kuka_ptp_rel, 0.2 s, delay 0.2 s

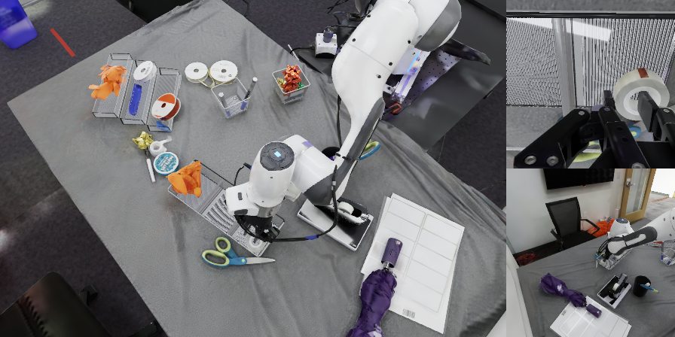R joints 19 61 -12 -72 16 147 -11, 789 143 35, 24 4 -97, -20 98 0, 30. Camera 955 340 950, -30 -34 -89, -75 66 0

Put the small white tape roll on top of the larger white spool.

PTP_REL {A1 0.07, A2 0.06, A3 -0.10, A4 0.09, A5 0.08, A6 -0.02, A7 -0.02}
GRIP(29.7)
